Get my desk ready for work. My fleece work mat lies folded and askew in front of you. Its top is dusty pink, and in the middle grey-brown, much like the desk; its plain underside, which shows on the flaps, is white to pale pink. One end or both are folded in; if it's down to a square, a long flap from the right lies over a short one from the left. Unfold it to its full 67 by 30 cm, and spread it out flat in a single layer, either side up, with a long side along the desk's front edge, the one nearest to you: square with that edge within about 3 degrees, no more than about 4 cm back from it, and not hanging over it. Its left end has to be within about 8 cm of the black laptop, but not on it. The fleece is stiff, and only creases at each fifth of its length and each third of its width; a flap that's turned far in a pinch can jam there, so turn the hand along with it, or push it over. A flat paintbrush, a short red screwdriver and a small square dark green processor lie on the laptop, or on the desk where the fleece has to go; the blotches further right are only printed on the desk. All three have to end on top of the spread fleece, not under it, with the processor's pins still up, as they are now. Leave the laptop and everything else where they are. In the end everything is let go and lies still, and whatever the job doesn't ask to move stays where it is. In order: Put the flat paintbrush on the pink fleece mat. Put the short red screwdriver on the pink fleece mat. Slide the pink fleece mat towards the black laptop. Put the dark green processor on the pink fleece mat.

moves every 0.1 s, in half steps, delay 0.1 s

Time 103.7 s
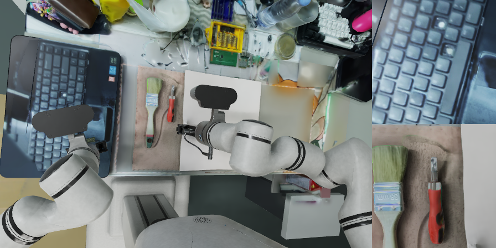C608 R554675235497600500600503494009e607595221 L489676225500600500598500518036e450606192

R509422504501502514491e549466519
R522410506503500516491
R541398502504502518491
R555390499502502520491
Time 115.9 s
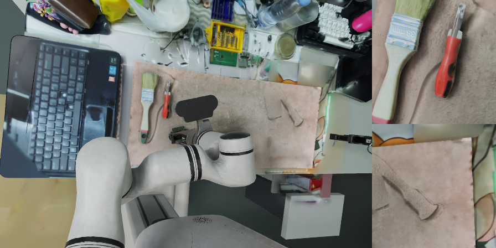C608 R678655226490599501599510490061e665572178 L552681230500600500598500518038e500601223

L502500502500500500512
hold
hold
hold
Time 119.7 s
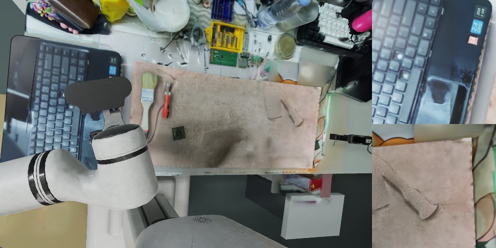C608 R678655226490599501599510490061e665572178 L504659235500600500599500517061e455589223

done
